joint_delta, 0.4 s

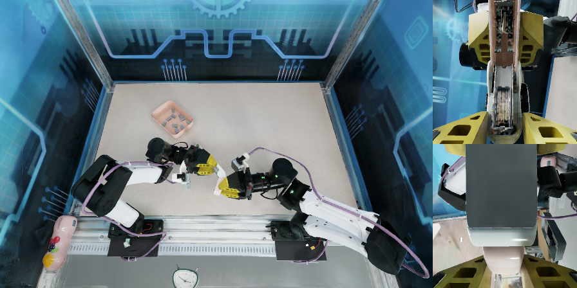R joints 48 50 19 31 -51 97, 78 -15 245, -18 98 0, -11 -2 -99, 22. L joints -32 88 28 81 77 64, 159 11 236, -34 -94 7, -12 -3 -99, 27. Camera -169 -1 944, 50 1 -86, 1 -100 0

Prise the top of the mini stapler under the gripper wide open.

R501499497500506504521 L500500498498502505473
